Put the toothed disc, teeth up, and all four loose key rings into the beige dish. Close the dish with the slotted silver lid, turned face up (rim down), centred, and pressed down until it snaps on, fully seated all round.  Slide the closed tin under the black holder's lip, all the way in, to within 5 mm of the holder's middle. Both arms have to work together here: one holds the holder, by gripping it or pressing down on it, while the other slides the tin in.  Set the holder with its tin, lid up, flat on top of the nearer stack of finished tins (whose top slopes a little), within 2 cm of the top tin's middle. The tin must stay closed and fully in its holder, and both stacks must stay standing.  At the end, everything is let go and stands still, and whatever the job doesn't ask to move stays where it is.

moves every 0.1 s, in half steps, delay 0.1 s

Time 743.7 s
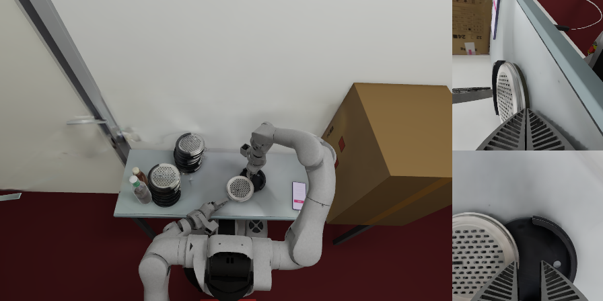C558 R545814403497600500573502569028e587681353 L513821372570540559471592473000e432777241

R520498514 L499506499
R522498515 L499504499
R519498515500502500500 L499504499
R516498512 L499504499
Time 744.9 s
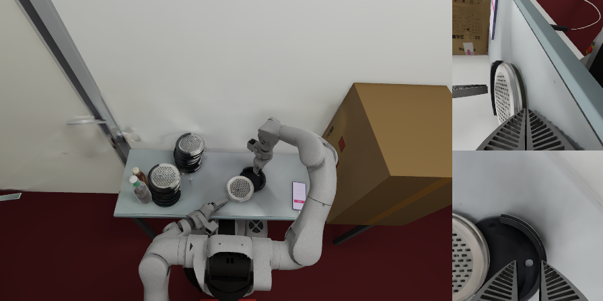C558 R554813410497600500573502568028e589684354 L513821371570540559471592473000e432777241

R506500503
R506502503
R506502503
R506502503
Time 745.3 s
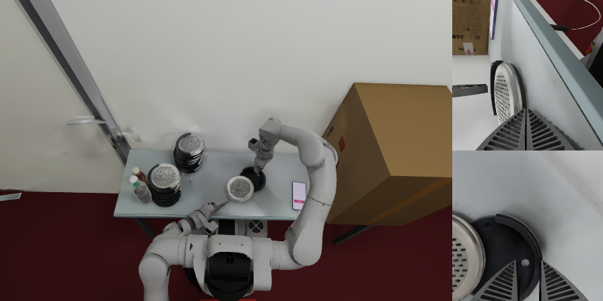C558 R555814411497600500573502568028e590684354 L513822371570540559471592473000e432777241

R503500503
R503500503
R503500503
R504500501
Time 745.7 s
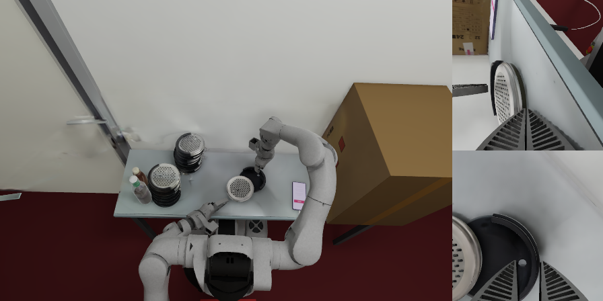C558 R556814412497600500573502568028e590685354 L513822371570540559471592473000e432777241

R504500501
R503502503
hold
R501500501
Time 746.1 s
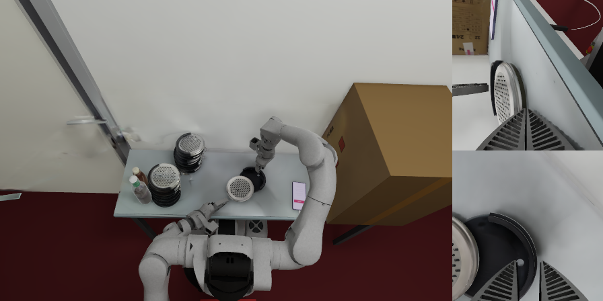C558 R557815412497600500573502568028e590685354 L513822371570540559471592473000e432777241

R503500503
R502500504
R500500503
hold
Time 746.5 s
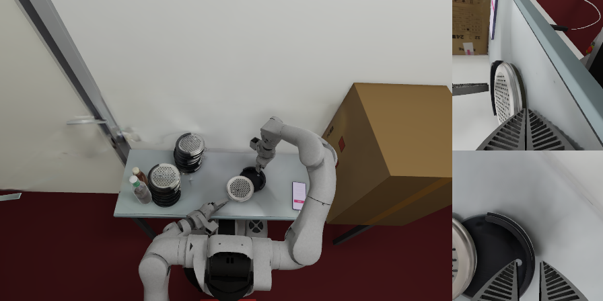C558 R557815413497600500573502568028e590686354 L513822371570540559471592473000e432777241

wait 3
R500502500
R501504501
R501506501
R501506501
R501506501
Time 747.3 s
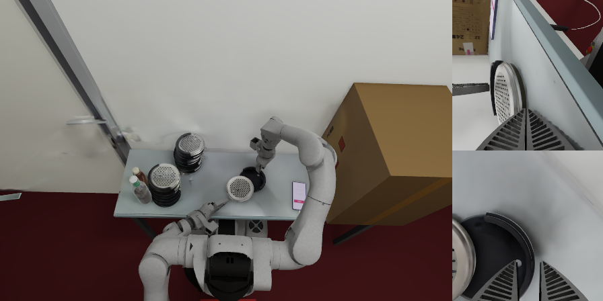C558 R557815413497600500573502568028e590686354 L513822371570540559471592473000e432777241

R503504503
R503504503
R502506504
R501506501
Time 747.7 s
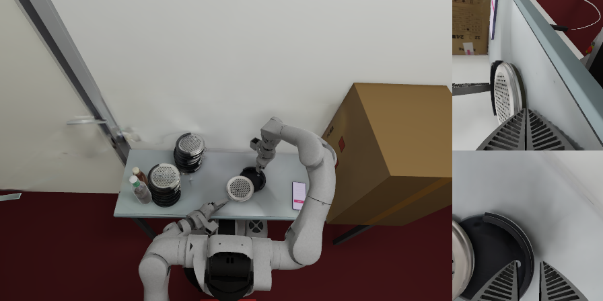C558 R558816413497600500573502568028e590687355 L513822371570540559471592473000e432777241

R501506501
R501504501
hold
hold
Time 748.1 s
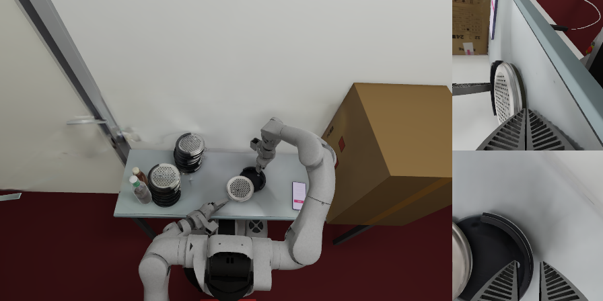C558 R558817413497600500573502568028e590688355 L513822371570540559471592473000e432777241

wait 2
R500500500500502500481
R500500500500502500481
R500500500499500499491
hold
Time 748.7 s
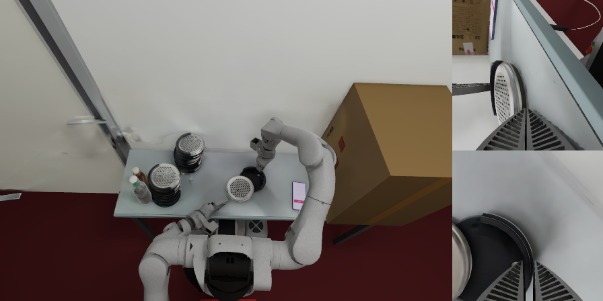C558 R558817414497600500574502568011e590688355 L513822371570540559471592473000e432777241

hold
hold
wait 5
L507500510
L513500515
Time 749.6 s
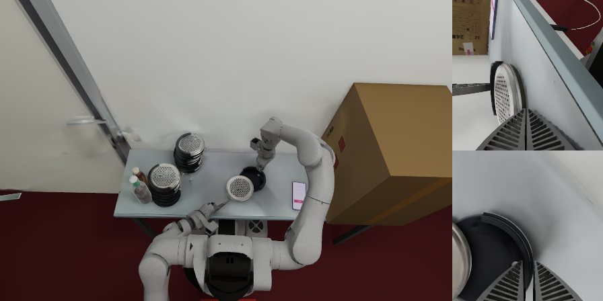C558 R558817414498600499574502568012e589688355 L513822372570540559470592473000e432777241

L519498518
L518498519
L512498514
L512498514
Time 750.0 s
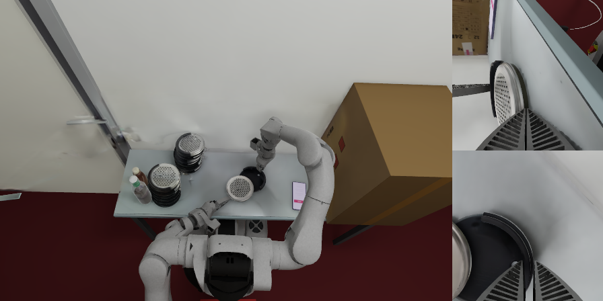C558 R558817414498600499574502568012e589688355 L516822374570540558470591473000e433779243

L515498514
L515498514
L514498511
L513498510
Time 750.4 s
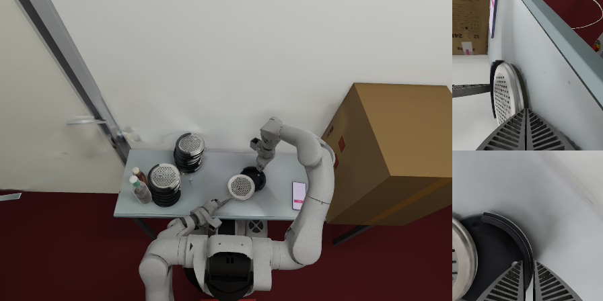C558 R558817414498600499574502568012e589688355 L518822376570540558470591473000e434781245

L512496511
L512496511
L510494510
L509496508
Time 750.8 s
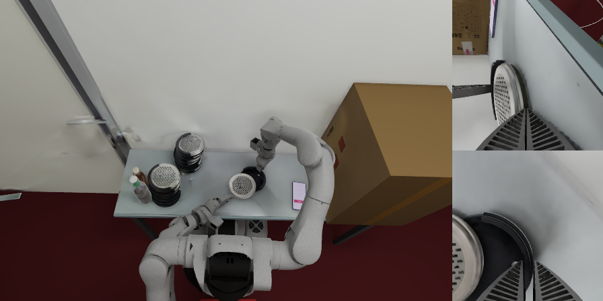C558 R558817414498600499574502568011e589688355 L519822377570540558470591473000e435782247

L510494507
L510496507
L509496508
L509496508
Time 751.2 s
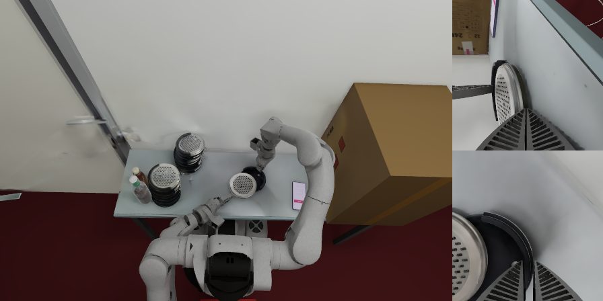C558 R558817413498600499574502568011e589688355 L520822378570540559470592473000e436783247

L510496507
L510496507
L507496507
L507496507
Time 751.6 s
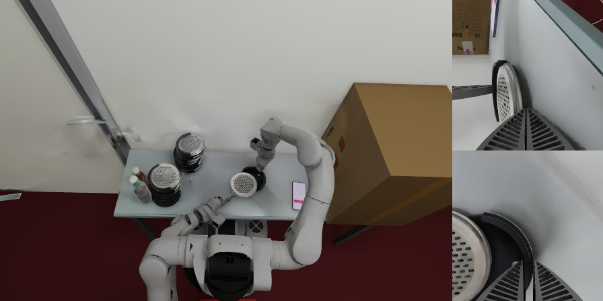C558 R558817413498600499574502568011e589688355 L521821379570540559470591473000e436783248

L510496507
L510496507
L510496507
L509496505
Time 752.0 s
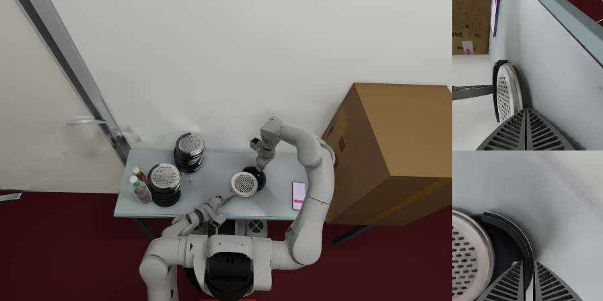C558 R558817413498600499574502568011e589688355 L522821380570540559470591473000e437784249

L504496504
L503496503
L503496503
L503496503
L504496501
L504496501
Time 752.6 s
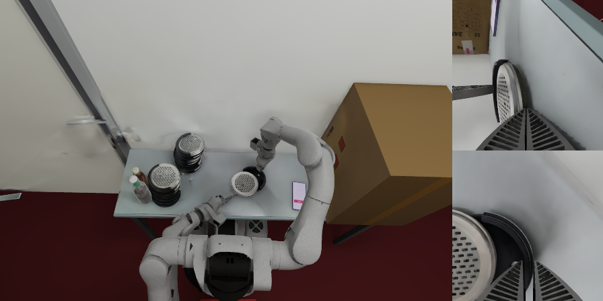C558 R558817413498600499574502568011e589688355 L523821380570541559470591473000e437784250

hold
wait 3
L507500510
L510500518
L512502522
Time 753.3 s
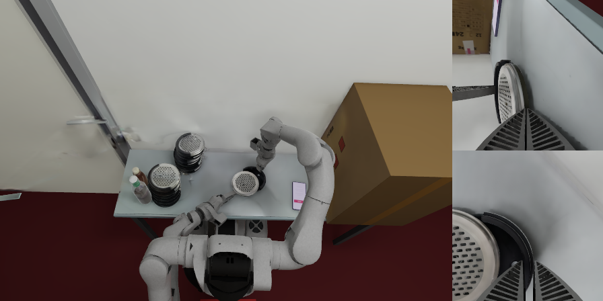C558 R558817413498600499574502568011e589688355 L524820381570540559471592473000e438785251

L513504518
L513504515
L512506514
L510506512
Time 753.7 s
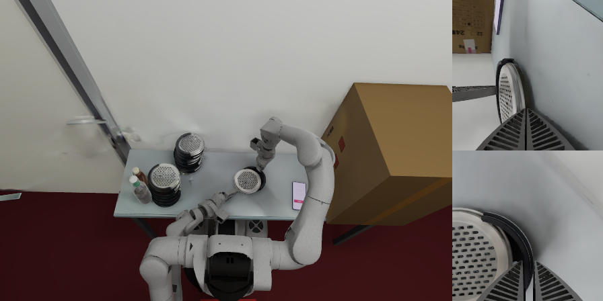C558 R558817413498600499574502568011e589688355 L527820385571540559471592473000e439787254

L509506511
L509506508
L507506507
L503504506
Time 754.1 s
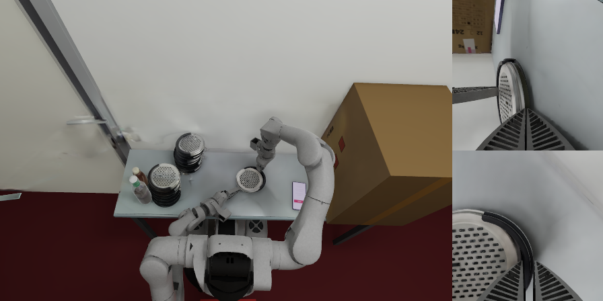C558 R558817413498600499574502568011e589688355 L529820386571540559471592473000e441788256

L503504506
L504506504
L504506504
L503506506
